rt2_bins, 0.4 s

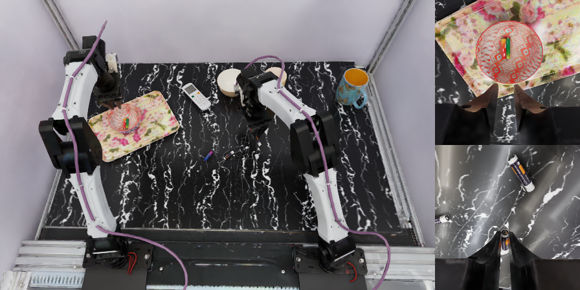R 401 -108 52, 11 6 -99, 38 -92 -1, 9. L 459 361 148, 33 5 -94, 12 -99 -2, 22. Camera -160 -26 952, 50 5 -87, 3 -100 -4

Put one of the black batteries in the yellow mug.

0 185 97 192 162 49 103 255 128 128 128 128 128 128 190
